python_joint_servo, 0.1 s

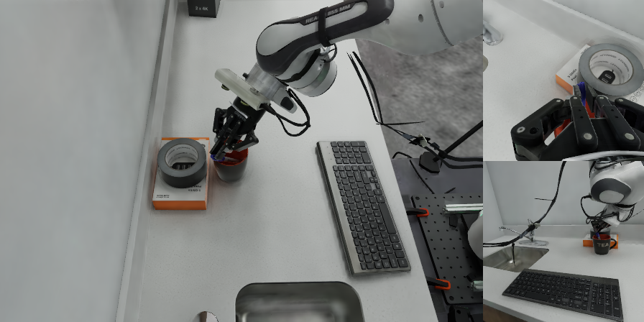R joints -28 23 5 -108 65 136 71, 693 -169 115, 59 46 -66, 62 -79 0, 11. Camera 665 405 865, -3 -59 -81, -100 5 0
arm.servo_j([-0.488, 0.393, 0.093, -1.885, 1.136, 2.380, 1.234])
arm.gripper.move(0.011)

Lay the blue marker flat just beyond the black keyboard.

arm.servo_j([-0.480, 0.338, 0.077, -1.884, 1.084, 2.345, 1.306])
arm.gripper.move(0.000)
